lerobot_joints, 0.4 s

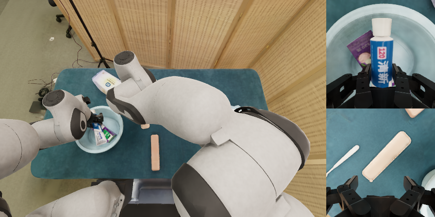R joints 33 22 5 -114 -3 135 118, 480 123 142, 0 0 -100, -83 55 0, 85. L joints 26 -8 -12 -165 -4 157 -54, 343 343 98, 0 0 -100, 45 -89 0, 35. Camera 152 -23 857, 37 2 -93, 6 -100 0
{"right_j1.pos": 32.8, "right_j2.pos": 21.5, "right_j3.pos": 5.5, "right_j4.pos": -114.0, "right_j5.pos": -2.8, "right_j6.pos": 135.3, "right_j7.pos": 118.1, "right_grip.pos": 100, "left_j1.pos": 26.4, "left_j2.pos": -7.8, "left_j3.pos": -12.1, "left_j4.pos": -164.5, "left_j5.pos": -4.0, "left_j6.pos": 156.9, "left_j7.pos": -53.8, "left_grip.pos": 42}

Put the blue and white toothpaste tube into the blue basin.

{"right_j1.pos": 32.8, "right_j2.pos": 21.5, "right_j3.pos": 5.5, "right_j4.pos": -114.0, "right_j5.pos": -2.8, "right_j6.pos": 135.3, "right_j7.pos": 118.1, "right_grip.pos": 100, "left_j1.pos": 26.4, "left_j2.pos": -8.0, "left_j3.pos": -12.3, "left_j4.pos": -164.1, "left_j5.pos": -3.9, "left_j6.pos": 156.1, "left_j7.pos": -54.1, "left_grip.pos": 98}
